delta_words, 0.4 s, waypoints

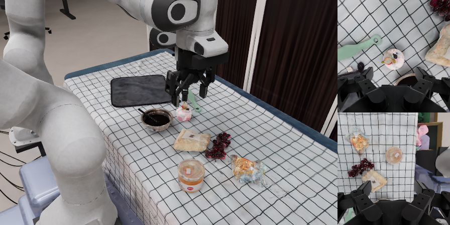R 57 404 624, -3 100 -2, -84 -3 -55, 85. L 66 580 939, 0 100 0, -8 0 -100, 85. Camera 701, 0 58 81, 100 0 0

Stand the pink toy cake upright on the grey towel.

R right 71 down 63 near 4 tipaway 2 ccw 12 tipleft 1 L left 1 down 13 away 1 ccw 22 close 1
